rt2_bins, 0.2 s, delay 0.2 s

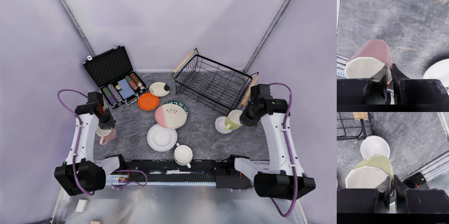R 197 -344 202, 32 -26 -91, -60 -80 1, 7. L 198 350 147, 27 14 -95, 47 -88 0, 7. Camera -110 15 851, 49 3 -87, 1 -100 -3

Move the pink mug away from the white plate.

0 116 108 124 129 128 130 255 117 146 127 127 128 127 255
